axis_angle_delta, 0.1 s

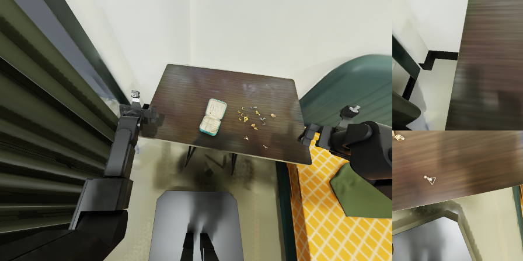R 397 -381 235, 32 -13 -94, -38 -93 0, 99. L 605 280 132, 83 11 -55, 2 -99 -17, 99. Base. Camera 215 27 643, 48 -1 -88, 1 -100 2

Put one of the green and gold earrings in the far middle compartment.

right position: 0.0 0.0 0.0; rotation: -0.09 -0.98 -0.20 0.1; gripper: 9.9
left position: 0.0 0.0 0.0
base: 1.0 0.2 0.4
